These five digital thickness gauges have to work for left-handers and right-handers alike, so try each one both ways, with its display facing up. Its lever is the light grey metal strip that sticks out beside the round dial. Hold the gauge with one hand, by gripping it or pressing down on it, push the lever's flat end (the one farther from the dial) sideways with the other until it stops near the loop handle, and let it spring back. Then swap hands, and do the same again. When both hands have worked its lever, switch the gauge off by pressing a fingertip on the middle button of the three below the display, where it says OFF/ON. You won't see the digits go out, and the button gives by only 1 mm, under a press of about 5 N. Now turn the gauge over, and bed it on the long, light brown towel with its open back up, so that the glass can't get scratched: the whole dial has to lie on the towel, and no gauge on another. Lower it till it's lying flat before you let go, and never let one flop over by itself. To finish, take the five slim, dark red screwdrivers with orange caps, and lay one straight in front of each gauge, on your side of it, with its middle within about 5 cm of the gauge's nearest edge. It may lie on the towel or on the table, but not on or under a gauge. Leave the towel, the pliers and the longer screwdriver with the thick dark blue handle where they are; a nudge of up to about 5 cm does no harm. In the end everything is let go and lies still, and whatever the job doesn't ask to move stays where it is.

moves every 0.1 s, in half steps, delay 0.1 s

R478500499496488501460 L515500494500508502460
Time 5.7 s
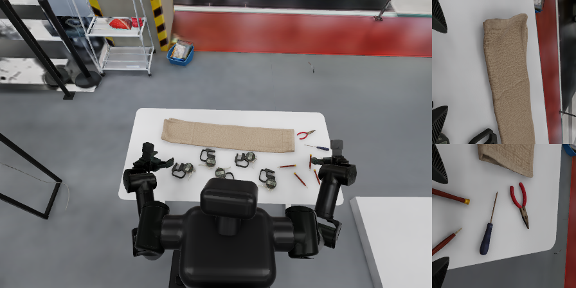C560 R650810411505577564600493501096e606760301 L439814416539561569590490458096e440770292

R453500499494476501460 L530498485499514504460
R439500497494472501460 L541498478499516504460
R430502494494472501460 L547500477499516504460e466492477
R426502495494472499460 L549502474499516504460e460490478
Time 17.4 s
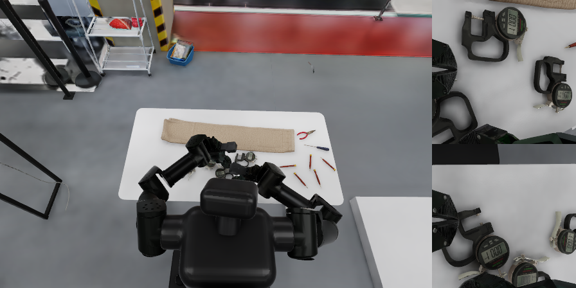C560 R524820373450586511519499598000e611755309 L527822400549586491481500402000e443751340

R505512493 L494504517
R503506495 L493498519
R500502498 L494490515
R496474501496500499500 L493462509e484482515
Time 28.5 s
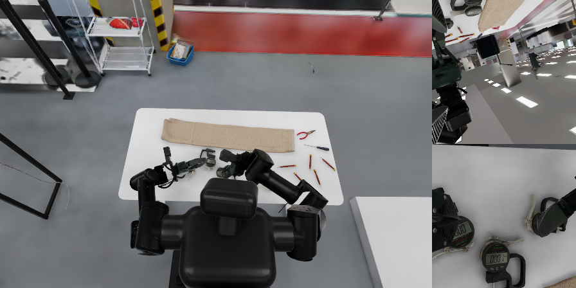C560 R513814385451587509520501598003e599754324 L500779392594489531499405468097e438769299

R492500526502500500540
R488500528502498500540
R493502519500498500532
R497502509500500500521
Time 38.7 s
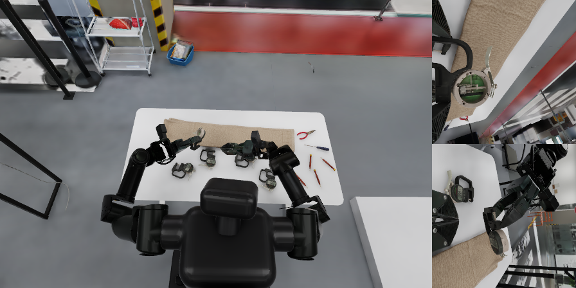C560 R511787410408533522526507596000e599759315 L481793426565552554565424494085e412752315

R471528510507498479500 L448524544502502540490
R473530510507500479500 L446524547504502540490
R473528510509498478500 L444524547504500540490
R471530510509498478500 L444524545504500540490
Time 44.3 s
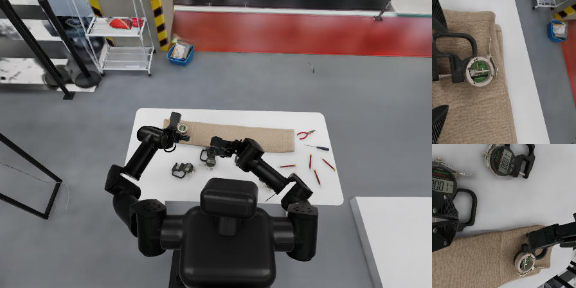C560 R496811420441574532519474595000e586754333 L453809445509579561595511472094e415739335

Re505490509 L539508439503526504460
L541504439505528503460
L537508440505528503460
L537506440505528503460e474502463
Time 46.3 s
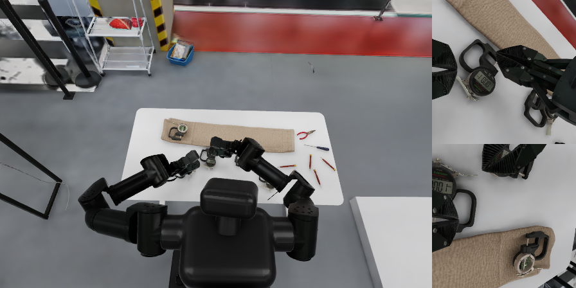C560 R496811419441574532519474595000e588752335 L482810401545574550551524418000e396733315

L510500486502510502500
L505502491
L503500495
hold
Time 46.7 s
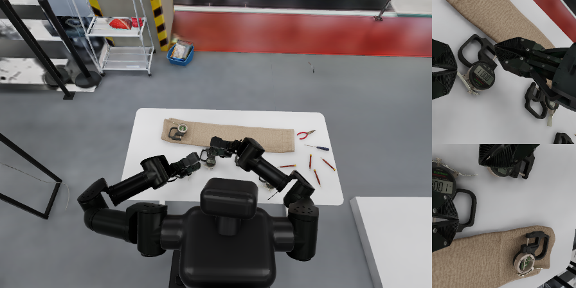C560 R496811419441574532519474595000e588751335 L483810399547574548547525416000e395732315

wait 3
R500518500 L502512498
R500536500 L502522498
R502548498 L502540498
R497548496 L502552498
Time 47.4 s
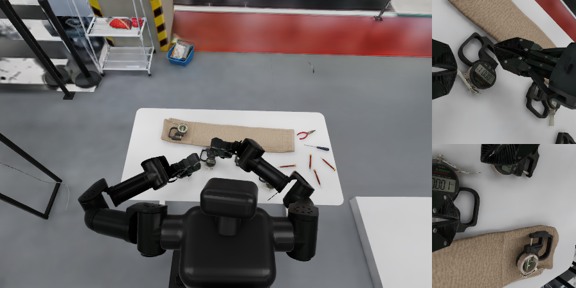C560 R496815420441574533519473594000e587752334 L484813399547574549547526416000e396733315

R499536494 L501552494
R501526492 L501544494
R501514492 L502526498
R503514491 L502512498
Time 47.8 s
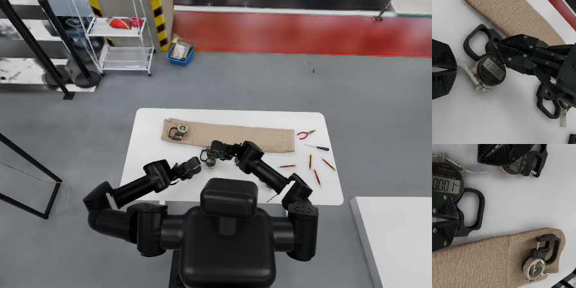C560 R496819420441573533519473594000e586753333 L484821399547574549547526416000e398737314

R503512491 L503502504
R503512491 L503502510
R503514491 L507500519
R503512491e505494505 L508500525
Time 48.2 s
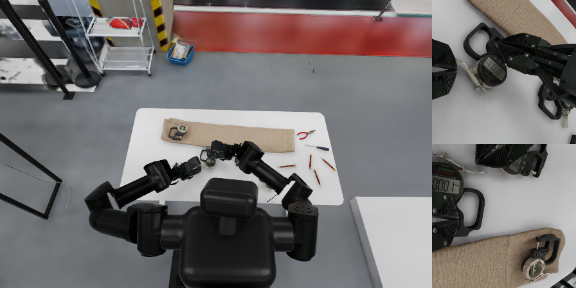C560 R496819420440573533519473594000e586753333 L484822400547574548547525415000e399737315

R503512491e505494505 L506500523
R505512491 L503500520
R503512491 L502498512
R503512491 L501498508
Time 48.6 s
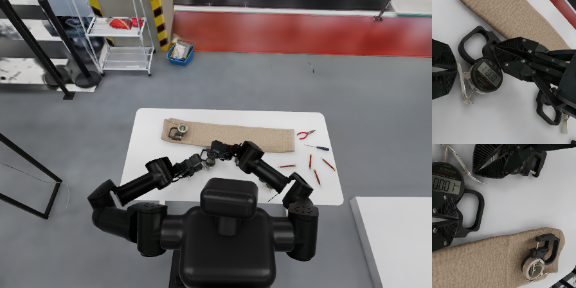C560 R496819420440573534520473594000e587752334 L485822403547574548547525415000e400738317

R503512491 L499498492
R503512491 L497498480
R501508494 L496492476
R499502496 L497488482
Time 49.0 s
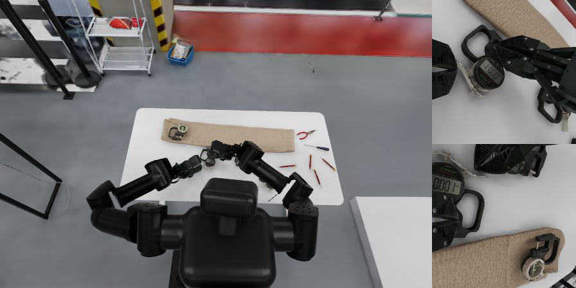C560 R496819420440573534520473594000e587752334 L484822401547574548547525415000e399737316

R497476492 L493454493498502500500
R492450489 L492424499496504501500
R476454473 L499422536490512502500e500480528
R464472461 L506444556483520505500e525494555
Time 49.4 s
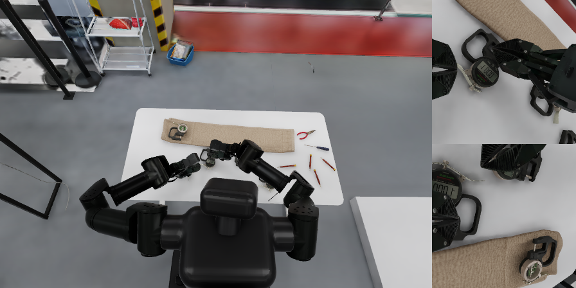C560 R495815418441574532519474595000e588752334 L483813399548576543543522413000e397733317

R467492456498498502500 L505458562488516504500
R465492457 L512476565490512503500
R463490455 L522500563486514504500
R456490452 L526502567488516504500
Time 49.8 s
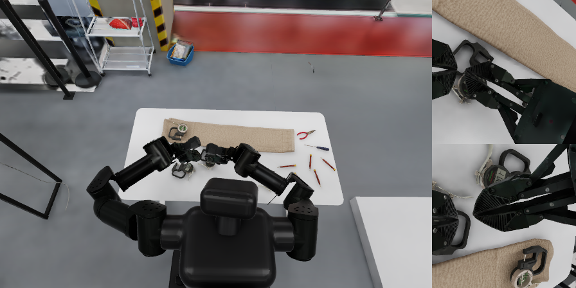C560 R490813410441574532520475595000e588753332 L486807410551582528531512406000e403732328

R468494464 L518500552492510503500
R476494475 L516506540492508503500
R481494481 L517512534490508503500
R481492483 L517512530492508503500
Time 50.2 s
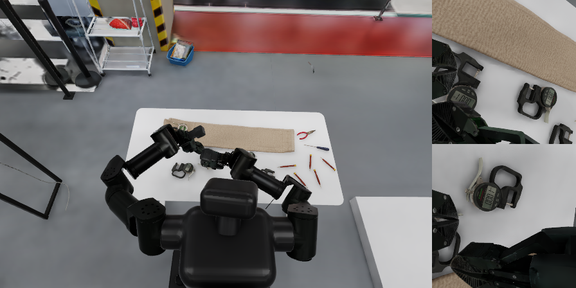C560 R485812403441574532519475595000e586755330 L490808419551585517523506403000e413732339

R484494486 L514510524496506501500
R486494490 L509510519496504501500
R488494490e501496506 L508508515496504501500
R489494492e501494508 L508506515496504501500
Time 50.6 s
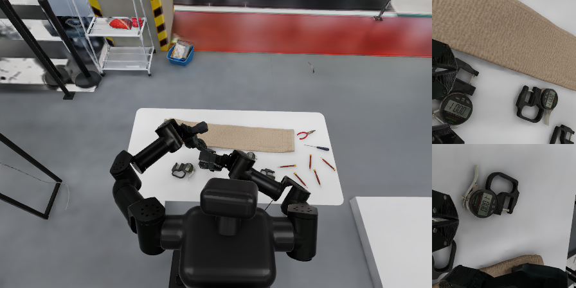C560 R483812400441574531519475595000e585756330 L492810423551585512518502402000e419732345

R493494497 L508506513
R495496497 L508506513498502502500
R495496497 L507506509
R496496499 L505502507498502500500
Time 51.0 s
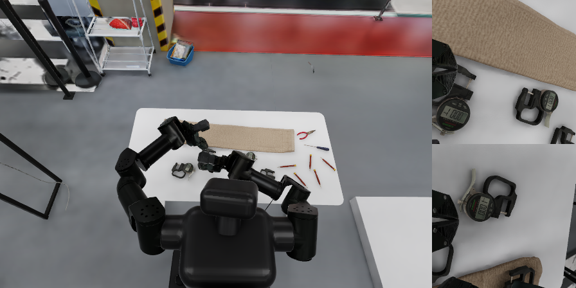C560 R482812399441574531519475595000e585756330 L494811426550586509517501401000e423731347

R496496499 L503502504
R496496499
R496496501
R496498501
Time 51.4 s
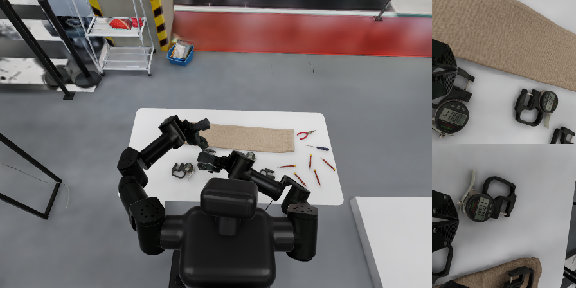C560 R481811398441574531519475595000e585756330 L494811426550586508516500401000e425731348

R496498501
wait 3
R497508505 L502518500
R493518507 L504534501
R493534507 L504546499
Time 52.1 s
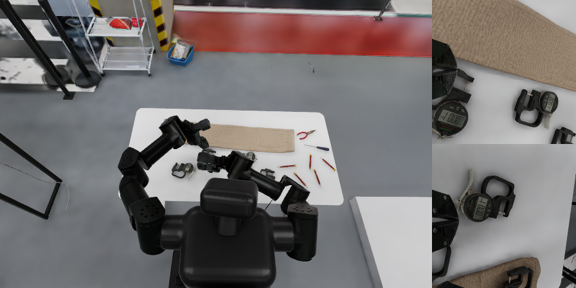C560 R480812399440574532519475595000e585756330 L495813427550586508516500401000e426732349

R495546505 L502546500
R500546500 L497536496
R502540498 L495526493
R500522498 L495512495
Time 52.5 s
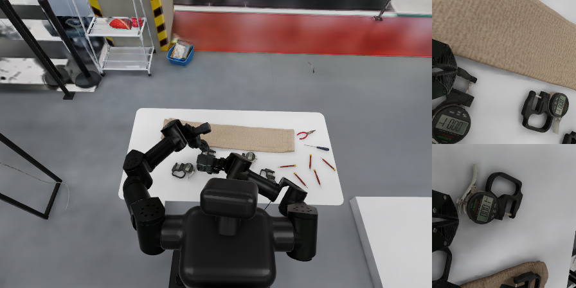C560 R480820400440574532519474595000e583757329 L495820427550586508515500401000e429734348

R500510498 L495510495
R501500504 L495510495
R503500510 L495510495
R507500519e505486517 L495510495
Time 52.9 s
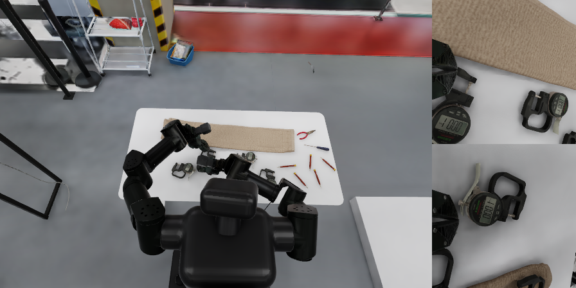C560 R480822400440574531519475595000e582757329 L496820427551586508515500401000e429734348

R508498527e503484522 L495510495
R512498528 L495510495
R513500522 L495510495
R510500513 L495510495
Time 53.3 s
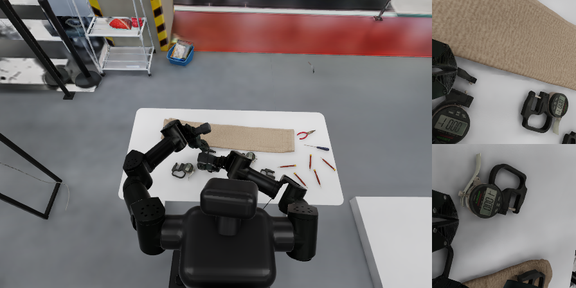C560 R480822404440574531518475595000e582755332 L496820427551586508515501401000e429735348

R507500509 L495510495
R504500497 L495510495
R500500486 L495510493
R499494480 L497504496
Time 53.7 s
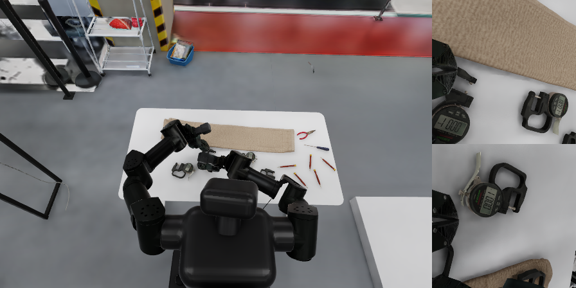C560 R480822403440574531519475595000e582755332 L496820427551586508515501401000e429734348

R499492482 L500500498
R507464493 L499474494499500504500
R512440496 L501446492501500506500
R534444497 L511452478507500509500
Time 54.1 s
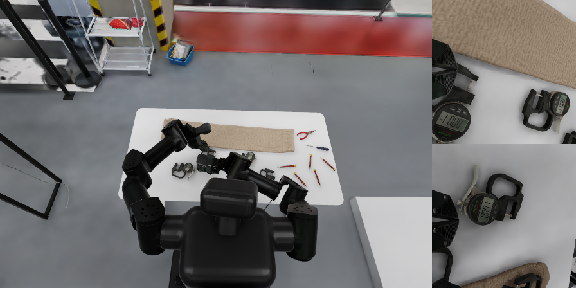C560 R480817400441574531519475595000e584755331 L495818425548587508516500401000e428734348

R551468490 L517476465510500513500
R559490487 L520492457508502513500
R541494488 L514496470505502509500
R533494491 L511496478505502507500e497512492
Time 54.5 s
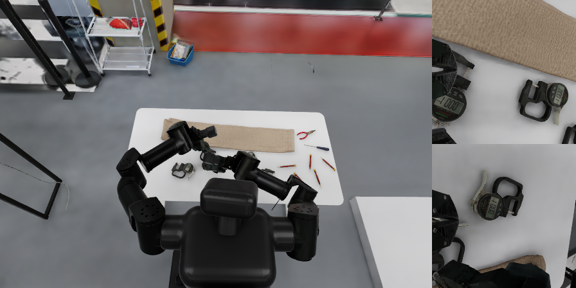C560 R488811398440574532519475595000e592754329 L497813419541590513516507402000e424732347

R529494492 L505498481505500507500e499512492
R527496494 L511496480503500504500
R521496495 L508494487503500504500
R519498495 L504496489505500505500
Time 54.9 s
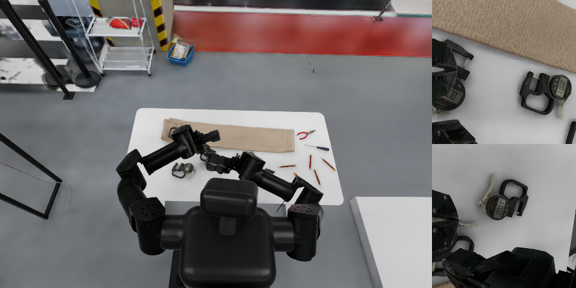C560 R493810396440574532519474595000e597753328 L499813415536592515516510402000e423734346

R517498495 L506498489
R517498495 L506498489503500504500
R517496495 L502498490
R512498498 L505496493
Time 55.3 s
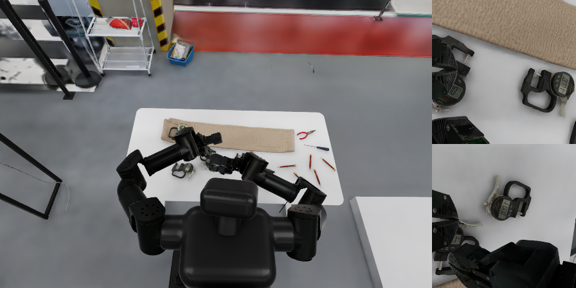C560 R496809395440574532519475595000e600753326 L499813413533593517516513402000e423734346

R506500499 L504498497502502502500
R504500497
R504500499
R504498499 L500496502
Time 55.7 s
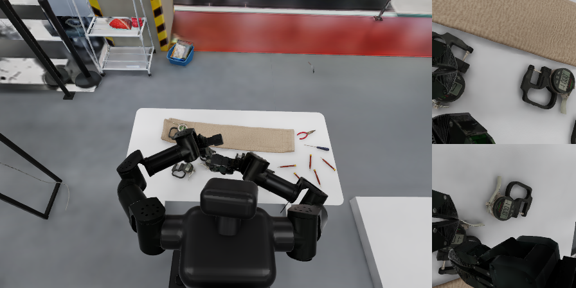C560 R497809395440574532519475595000e601752326 L500814412532593518515513402000e423734345

L500496502
L500496502
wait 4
L500508500
L500516500
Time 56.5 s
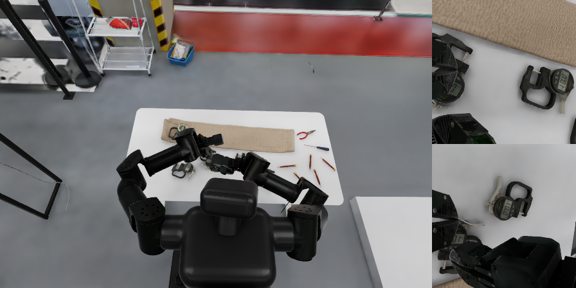C560 R497809395440574532519475595000e601752326 L500813413532593518515514402000e423734346

L502520500
L504516497
L502514498
L502514498
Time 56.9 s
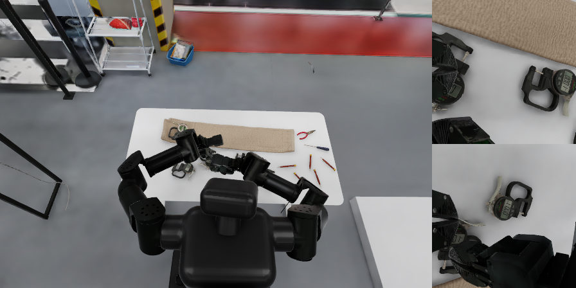C560 R497809395440574532519475595000e601752326 L500816413532593518515514402000e424735345

L501514494
L501514492
L499510494
L499508494
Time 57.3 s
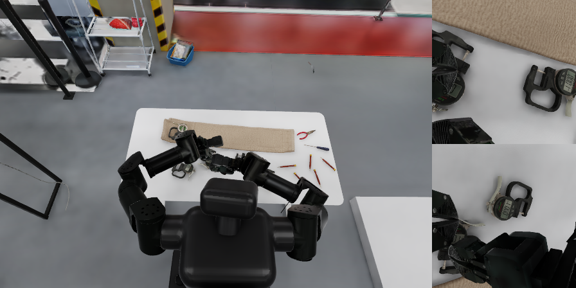C560 R497809395440574532519475595000e601752326 L500817413533593519515514402000e424736345

L499508494
L499508494
L499508494
L499506494
L499506494
L499506494
L499506494
L499506494
L499506494
L499506494
L499506494
R506498499496500503500 L502494498
R512494498493502505500 L504484499
R523488503491504507500 L503484491490500500540
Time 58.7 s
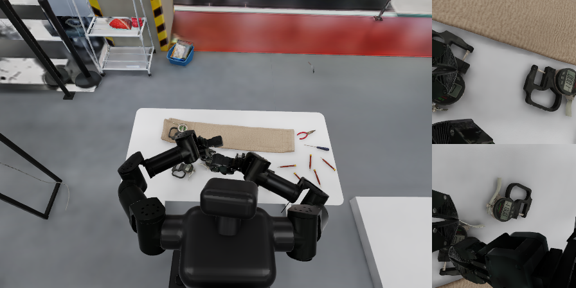C560 R498809395439574530519477595000e602752325 L499817413532593518515514402000e424736345

R526484500491504509500 L504488483485500496540
R531482501491504509500 L497494480483500496540
R530482497489504510500 L494496475483500496540
R529482502489504510500 L496498484490500500532
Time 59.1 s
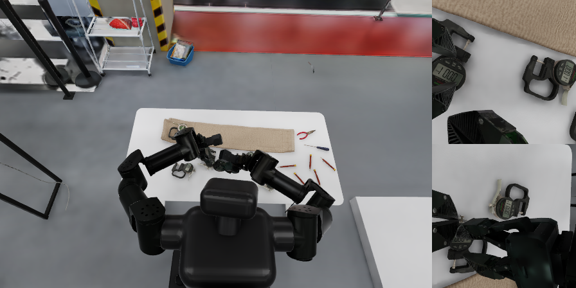C560 R503806394435572526523486596000e606751323 L499816408534594508515503401043e424734346

R529482502489504510500 L498502490496500501521
R531484501489506510500 L502516498500500500509
R533484501489506508500 L502530500
R530484499489504510500 L502530498
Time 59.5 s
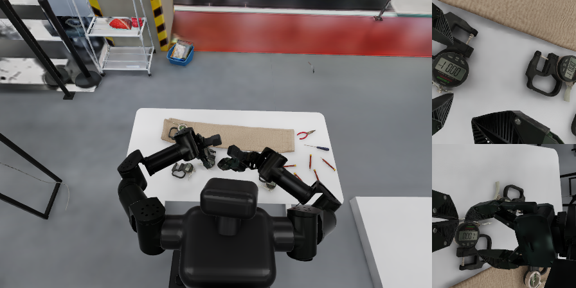C560 R509802394431569522526496596000e610750320 L499818406534594505515500401069e424735346

R530482499489504510500 L502520500
R533486501489506508500 L504510501500500500492
R531484501489506508500 L502506502500500500492
R533484501489504510500 L502502502500500498460
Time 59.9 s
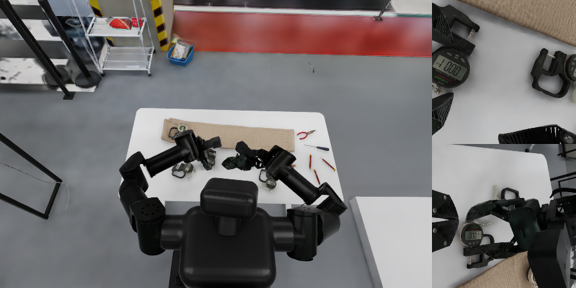C560 R514798393427566519529505596000e614748317 L499822406534594505515499401066e425736345

R533486501489504510500 L503500504500500500460
R533486501489506508500 L500496500500500500460
R531484501489506508500 L500492498500500500460
R533484501489504510500 L500462498504502501460
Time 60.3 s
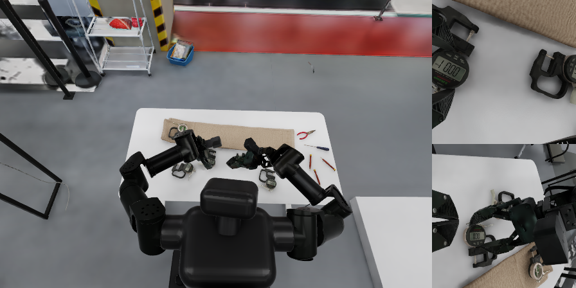C560 R520794392423562515531515594000e617747315 L499822406534594505515500401056e425736345

R533486501487504510500 L502434502508506501490
R533486501487506508500e506500487 L509434507521516503490
R531486501489506508500e506500487 L509454507529520506490
R529484502489504510500 L512470498531524507490
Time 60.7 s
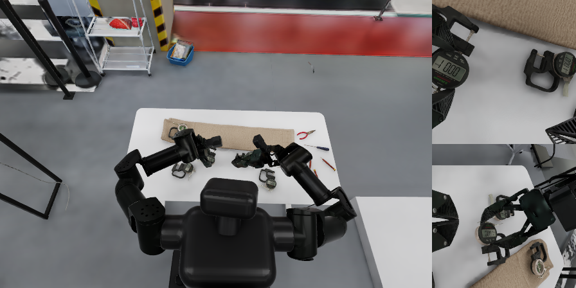C560 R526791392419558512532526591000e619745313 L499813406532594512509509401056e421733345

R531484501489504510500 L510470497534524509490
R533484503489506510500 L512468498534524509490e478496487
R530486499489506510500 L512468498531524507490e480496487
R531486501489506508500 L511472494531524507490
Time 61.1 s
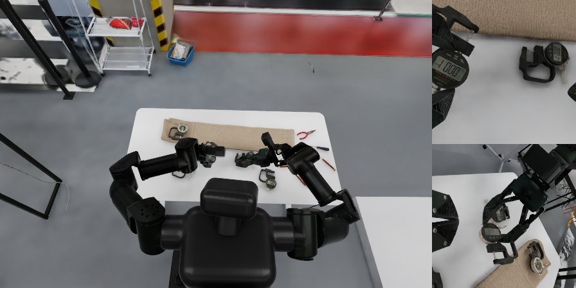C560 R531787391415552510532535588000e621744311 L500807406529591529491532406056e416731343

R529486502489504508500 L512472496533524507490
R521486503489504510500 L514468498533524507490
R515488504489506510500 L512468496532524509490
R507490503487506510500 L512468496532524509490
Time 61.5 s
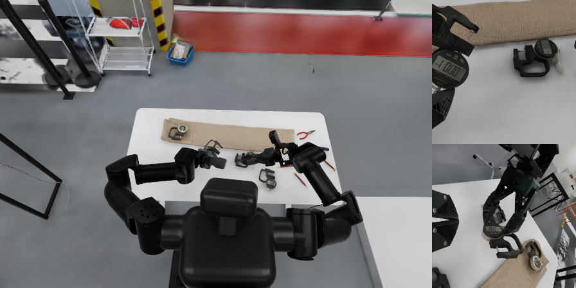C560 R536784391412547508532544584000e623743310 L502803405530585544474552418056e412729341

R501492504487504510500 L512468498533524507490
R497490505489504510500 L510470498533524507490
R497486507489504510500 L510472497532524509490
R497488507489504510500 L512470496532524509490
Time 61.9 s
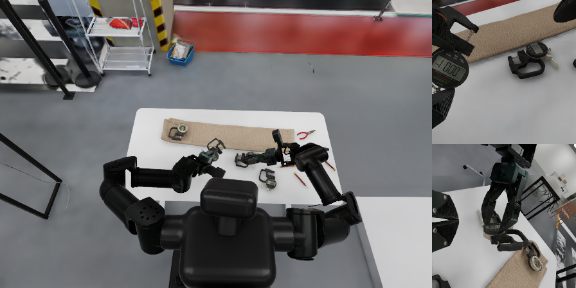C560 R536782391409542507531554578000e622744311 L503797404534575558458567438056e409726339

R495488507489504510500 L512468498534524509490
R495488505489504510500 L512472498534524509490
R495486505489504510500 L514474498531524507490
R497488505489504510500 L516476500531524507490
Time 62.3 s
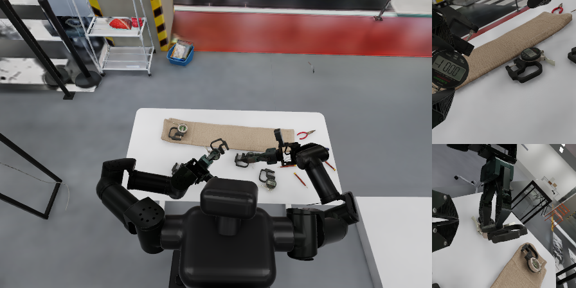C560 R536780391407536506529562573000e621745312 L506792403540562567445575463056e407723339

R497488507490504512500 L515476504534522509490
R497488507490506512540 L515480504534522509490e497504494
R495488505489506510540 L521480503534524509490e497506494
R495490505489504510540 L519482505532522509490
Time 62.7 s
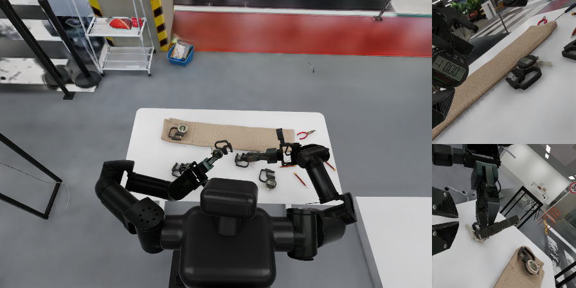C560 R535777392405530506526570567016e619746313 L509788403549548573437577492056e406723338

R497490505489504510540 L519482505531522507490
R497488505489504510540 L521478505533522507490
R497488507489504510540 L519478505534522509490
R495490505487504510534 L521478505534524509490
